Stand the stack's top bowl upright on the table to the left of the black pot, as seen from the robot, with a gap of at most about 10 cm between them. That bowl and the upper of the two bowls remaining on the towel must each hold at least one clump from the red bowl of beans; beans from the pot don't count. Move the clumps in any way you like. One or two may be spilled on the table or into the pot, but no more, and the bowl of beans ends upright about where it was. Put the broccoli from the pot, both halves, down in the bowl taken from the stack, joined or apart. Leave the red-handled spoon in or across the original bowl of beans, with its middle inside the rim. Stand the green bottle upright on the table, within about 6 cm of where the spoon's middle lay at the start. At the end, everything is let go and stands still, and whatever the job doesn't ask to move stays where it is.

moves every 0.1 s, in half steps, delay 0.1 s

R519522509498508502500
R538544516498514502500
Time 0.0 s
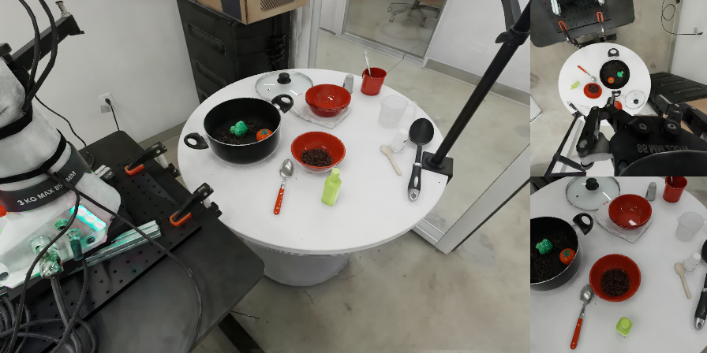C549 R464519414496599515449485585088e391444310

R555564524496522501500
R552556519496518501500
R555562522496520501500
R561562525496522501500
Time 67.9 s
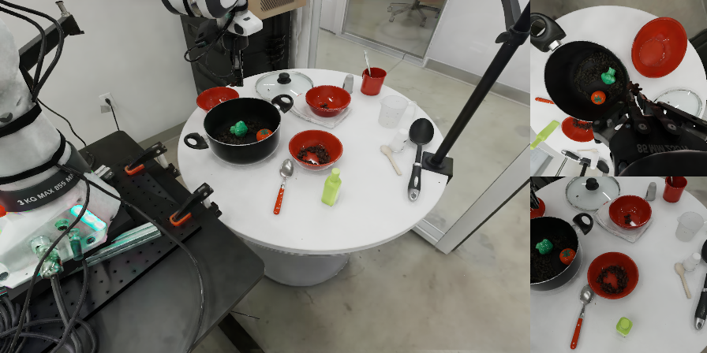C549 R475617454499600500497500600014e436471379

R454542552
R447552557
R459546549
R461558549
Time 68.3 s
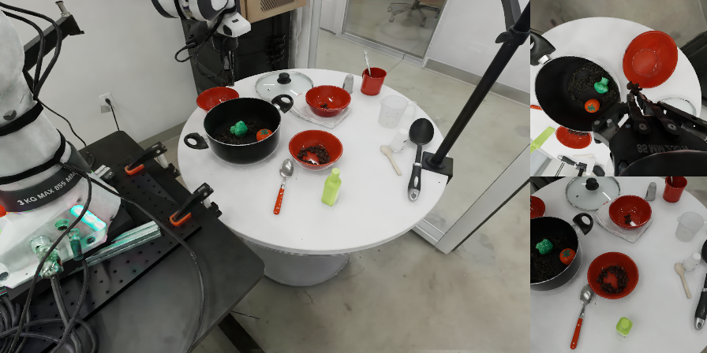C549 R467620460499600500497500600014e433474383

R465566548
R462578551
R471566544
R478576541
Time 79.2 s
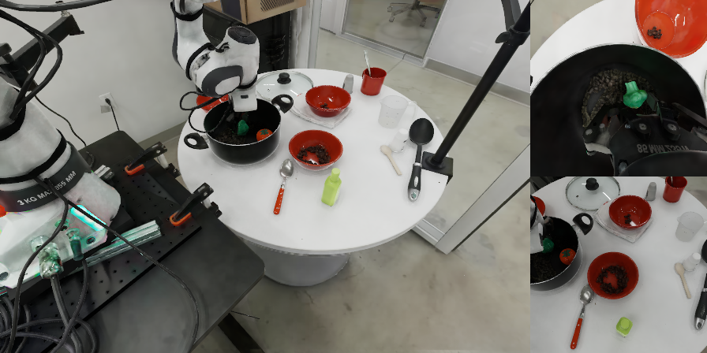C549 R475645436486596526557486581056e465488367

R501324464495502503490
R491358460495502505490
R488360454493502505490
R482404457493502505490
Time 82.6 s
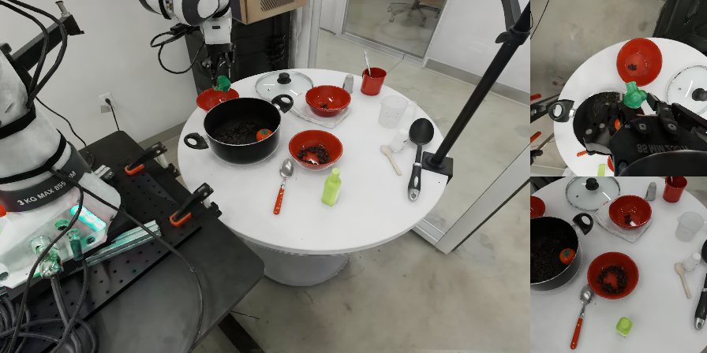C549 R461614453491599514558494581056e439466372

R485550565487498490490
R487558563487498490490
R487566567486498488490
R492558557487498490490
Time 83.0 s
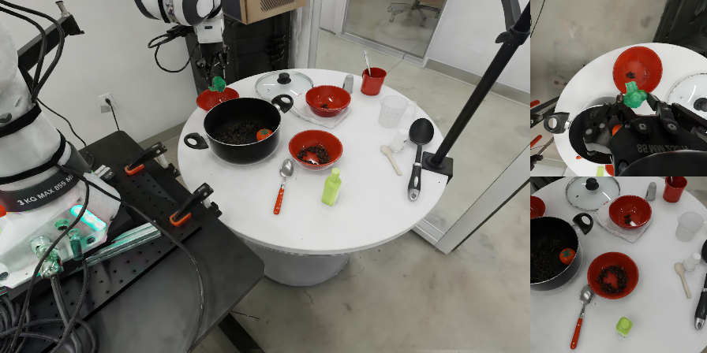C549 R456619461493599509558497582056e435471380

R494570554489498490490
R497578548489496490490
R502584545489496490490
R505578539491496491490
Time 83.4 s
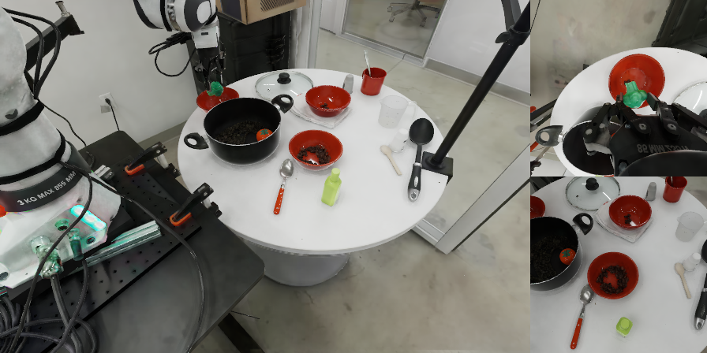C549 R452627468496600504558499582056e431479388

R507570533493498491490
R510560528495498491490
R513552522497496493490
R514542518499496494490
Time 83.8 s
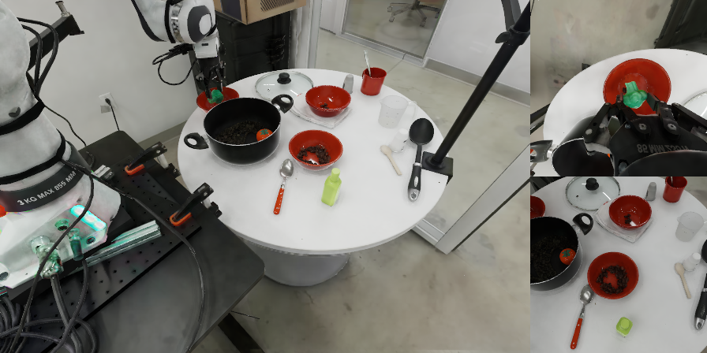C549 R450638472497600501558501582056e430489394

R514534514499496494490
R514530512499496494490
R512526512499496494490
R513524510499496494490
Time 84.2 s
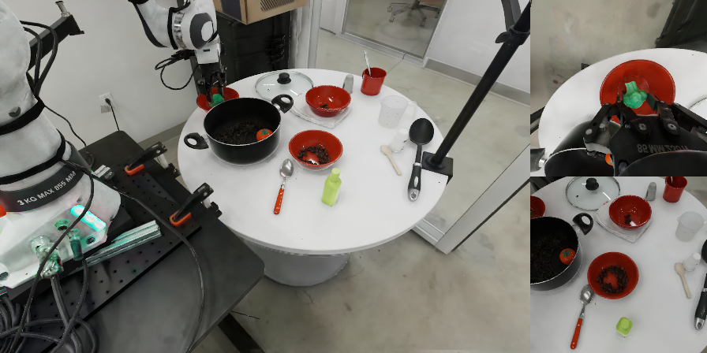C549 R450643473497600500558502582056e430494396

R513524510499496494490
R513524508499496494490
R513520508501496494516
R513516508501496492516
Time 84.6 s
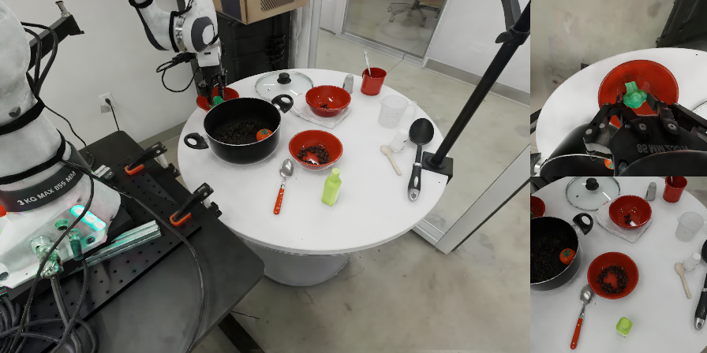C549 R450645473497600500558502581056e430496396

R513510510501496492516
R513510510501496492510
R513508510501496494500
R513508508501496494500
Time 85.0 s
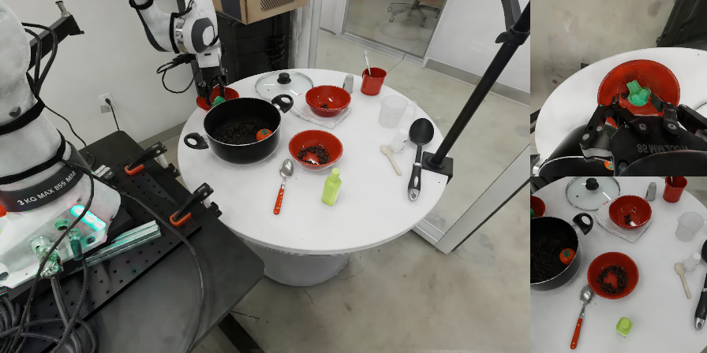C549 R450646473497600499558502582072e430496397

R511508508501498494500
R507506505
R503504505
hold
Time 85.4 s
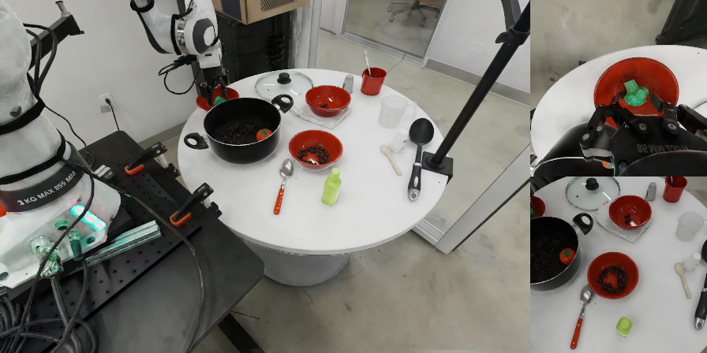C549 R451647474500600499557501582072e429498397

hold
hold
hold
hold
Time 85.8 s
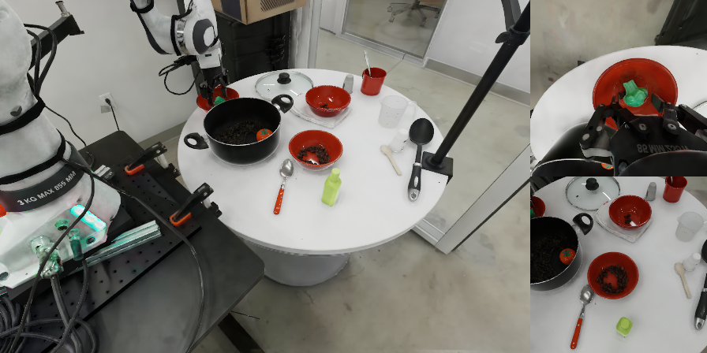C549 R452647474500600500557500582072e429497397

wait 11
R501454490500492502500
R506410483500486502500
R516378462500470502500
R521358438498456502500
R527366407495448503495
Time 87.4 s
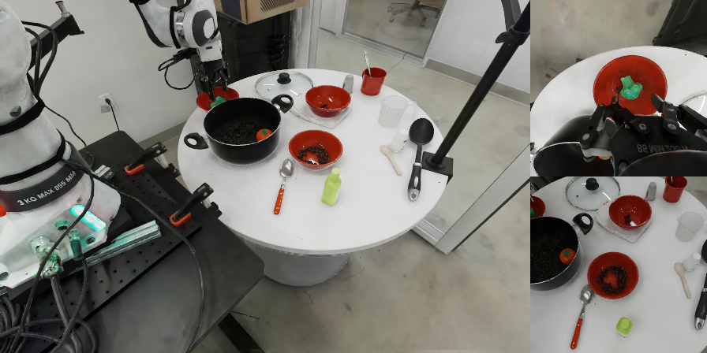C549 R454639474502600502551498586072e430491394

R530378385495442503495
R532404377493446503492
R529424379493448503500
R521440394495454503500
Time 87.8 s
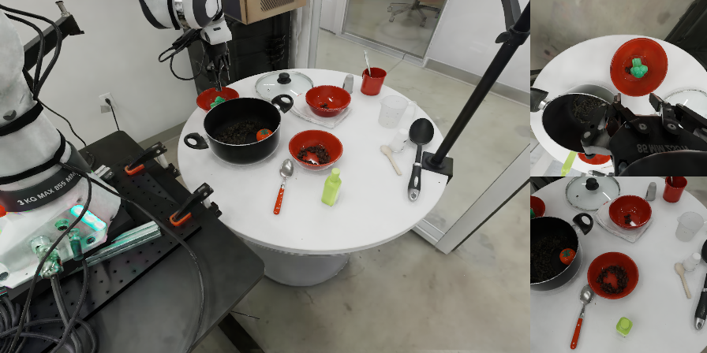C549 R460624464502600501531498595065e433477385

R520452400497456504500
R522458404500456502500
R525464411500458502500
R527468409500456502491
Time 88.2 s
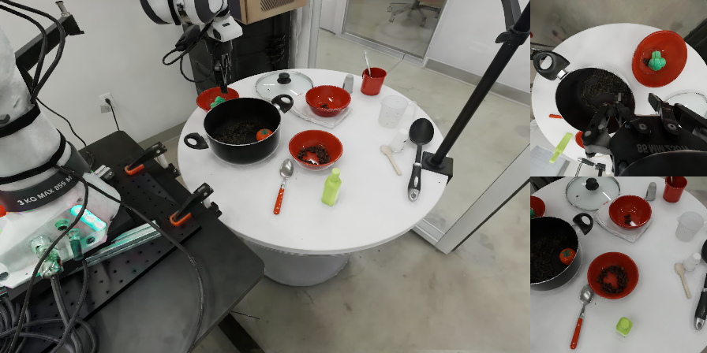C549 R466618448501600499508501600062e437468375

R529470407502456502491
R529472411502458502494
R531474409502458500500
R533478408500456500500
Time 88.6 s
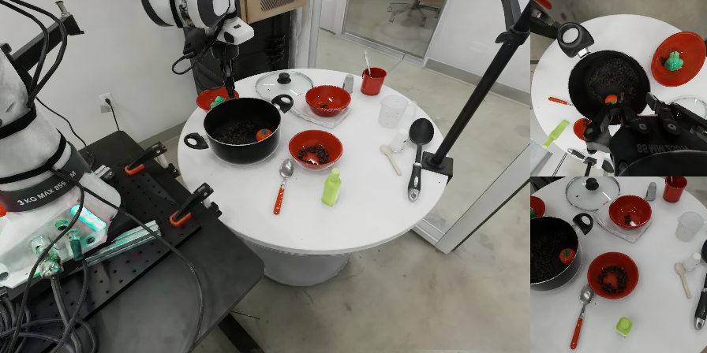C549 R472616436500600499489501599053e440463368

R530480413500458500500
R530484413502458500491
R533486412502456500491
R532488416502458500494
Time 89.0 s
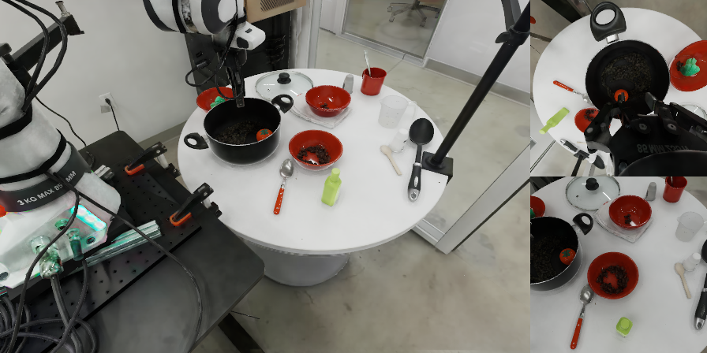C549 R478615423500600499470501595047e442460361

R534490414500458500496
R534492414500456500500
R532494418500458500500
R534498416502458500496
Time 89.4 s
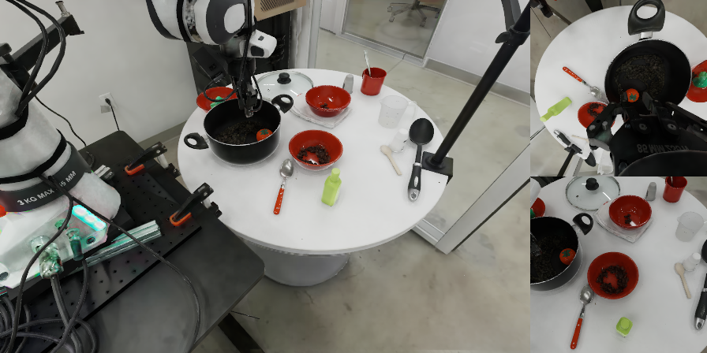C549 R484616410500600499453501588039e445459355

R536500416502456500500
R536502420502458500500
R536506418502458500495
R536508418502456500495
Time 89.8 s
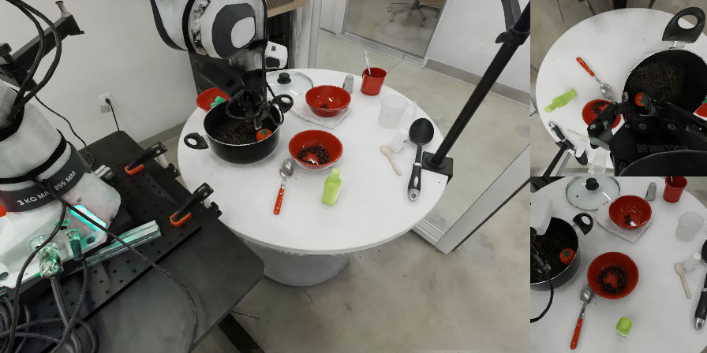C549 R489617399499600499438500579035e449458350

R533512424502458500500
R535518424502458500500
R537526424502458500500
R536530430502458500500
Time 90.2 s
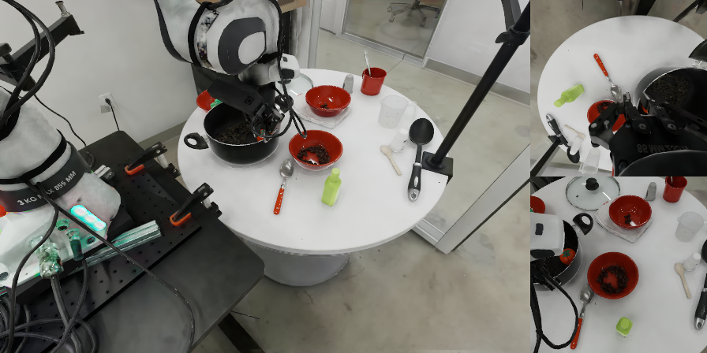C549 R495619385500600499423500564030e453459344

R538538429502458500500
R538544431502458500500
R538546435502460500500
R533538454502470500500
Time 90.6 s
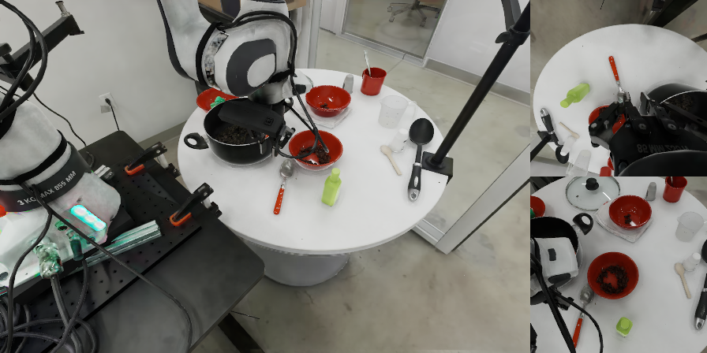C549 R498623376499600499413500550030e457461339

R531538468500474498500
R529538480500476498500
R527538484500476498500
R524538485500478498500
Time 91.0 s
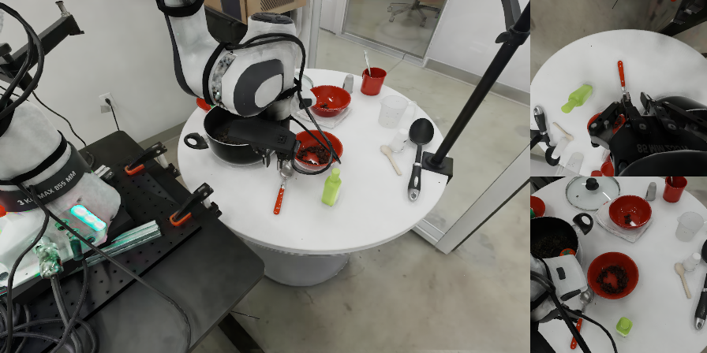C549 R501628368499600500407499538030e462465337

R524534487500482498500
R522530489500484498500
R521526491500486498500
R521524491500486498500
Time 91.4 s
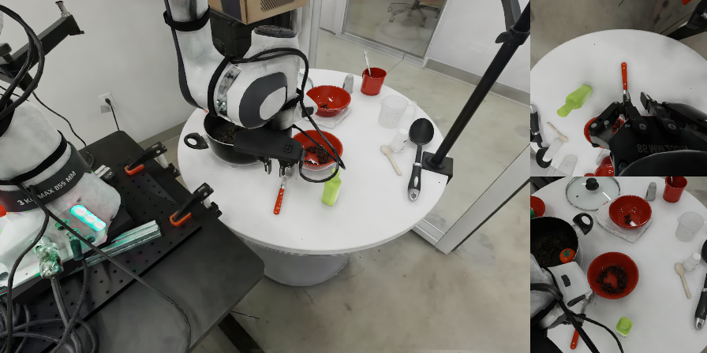C549 R502632366499600500405499532030e466468337

R521522491500486498500
R521520491500486498500
R521516495500490498500
R519512497500492498500
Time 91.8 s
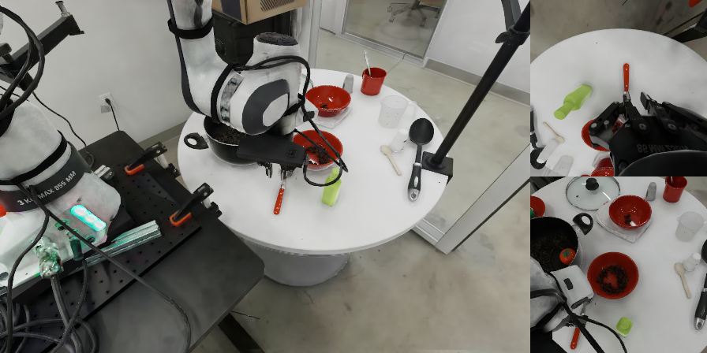C549 R503634365499600500404499528030e467470337

R517508496500494498500
R517506496500494498500
R517504496500494498500
R517504496500494498500
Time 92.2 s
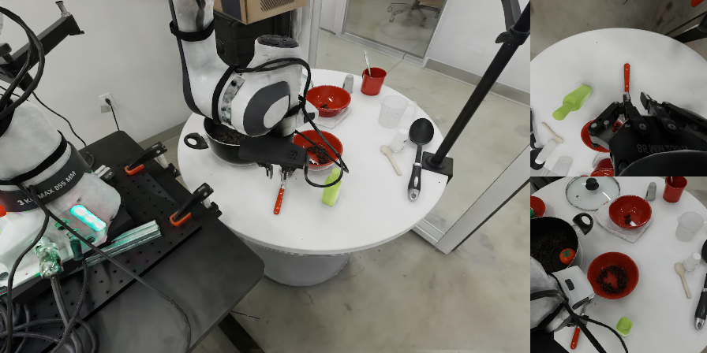C549 R503635365499600500404499527030e468471337

R515504496
R508504497
R504504499
hold
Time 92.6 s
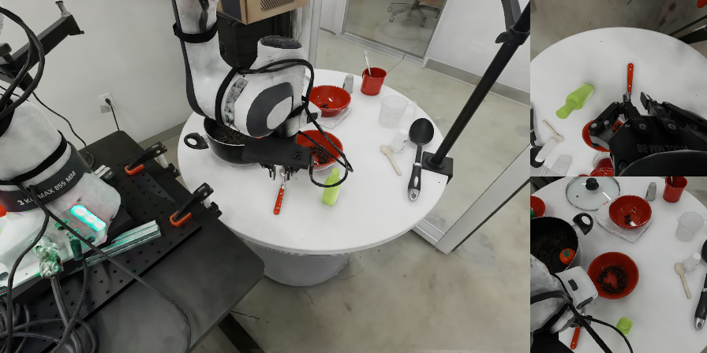C549 R505636365500600500403500525030e468471337

hold
hold
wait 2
R498528498
R499558494
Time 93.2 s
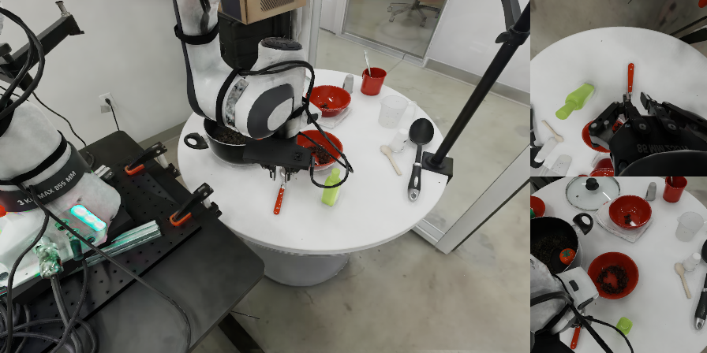C549 R505636365500600500403500525030e469472337

R499584492
R501592496
R502590502
R505570507
